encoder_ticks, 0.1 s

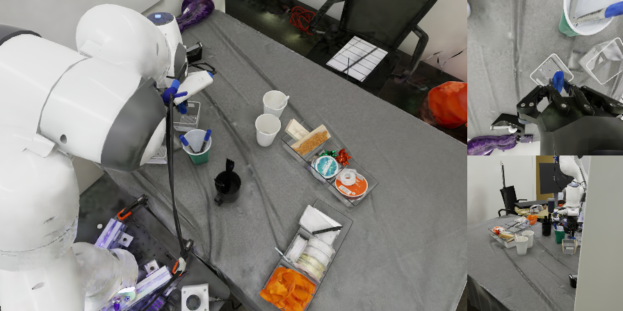R joints -20 29 44 -122 -30 140 -37, 516 231 121, -1 1 -100, -98 19 1, 30. Camera 182 -291 894, 35 29 -89, 64 -77 0
1818,2383,2547,655,1705,3644,1631,30

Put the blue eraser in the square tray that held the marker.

1829,2391,2535,662,1693,3649,1641,0
